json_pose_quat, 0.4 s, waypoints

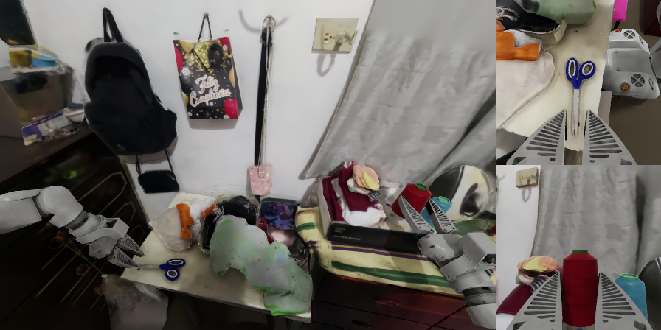R 485 -482 317, 99 -2 15, -2 -100 1, 66. L 436 427 68, 3 -38 -92, -100 -1 -3, 33. Base. Camera 55 27 766, 81 0 -59, 0 -100 0
{"right": {"position": [0.485, -0.482, 0.317], "rotation": [0.011, 0.652, -0.004, 0.758], "gripper": 0.066}, "left": {"position": [0.436, 0.427, 0.068], "rotation": [0.128, 0.694, -0.693, 0.147], "gripper": 0.033}, "base": [0.000, 0.000, 0.000]}

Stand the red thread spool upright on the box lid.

{"right": {"position": [0.483, -0.482, 0.300], "rotation": [0.013, 0.652, -0.002, 0.758], "gripper": 0.056}, "left": {"position": [0.436, 0.426, 0.068], "rotation": [0.129, 0.692, -0.696, 0.144], "gripper": 0.035}, "base": [0.000, 0.000, -0.001]}
